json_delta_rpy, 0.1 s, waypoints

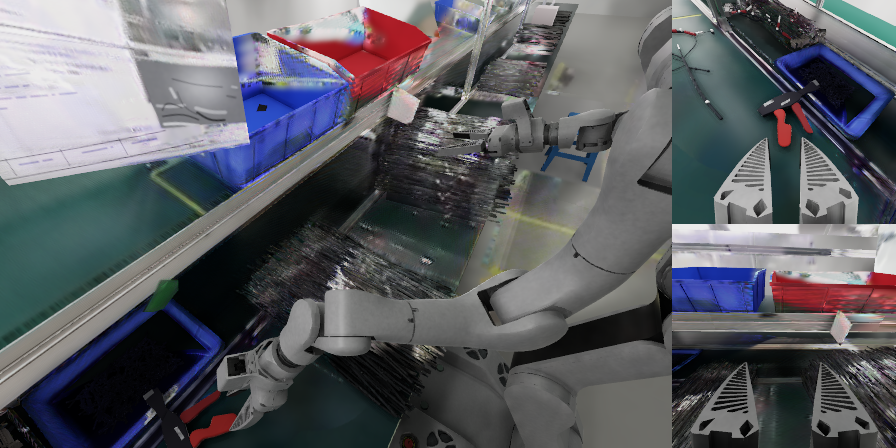R 357 -262 383, 94 -1 -35, 0 -100 1, 119. L 473 549 94, 42 34 -84, 76 -63 13, 55. Base. Camera 150 665 818, 42 -64 -64, -84 -55 0

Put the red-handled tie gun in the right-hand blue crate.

{"right": {"position": {"x": -0.1, "y": 0.0, "z": 0.2}}, "left": {"position": {"x": 10.4, "y": 6.4, "z": -24.4}, "rotation": {"roll": 0.3, "pitch": -0.5, "yaw": -0.3}}, "base": {"forward": -0.6, "left": 0.5, "turn_left": 0.0}}
